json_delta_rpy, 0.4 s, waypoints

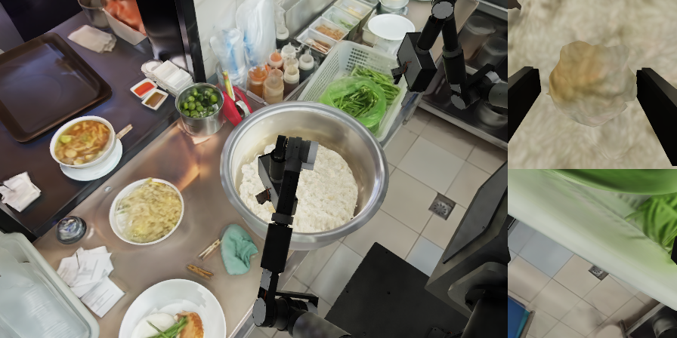R 396 -414 165, 3 2 -100, 67 -74 1, 82. L 488 106 64, -1 0 -100, 87 -50 -1, 47. Camera 228 522 1043, 33 -41 -85, -78 -62 0

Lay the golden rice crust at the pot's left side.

{"right": {"position": {"x": 1.4, "y": 1.2, "z": 1.7}, "rotation": {"roll": 0.1, "pitch": -0.2, "yaw": 0.1}}, "left": {"position": {"x": 18.5, "y": -17.9, "z": 63.8}, "rotation": {"roll": 1.6, "pitch": -2.7, "yaw": -7.2}, "grip": 1.00}}
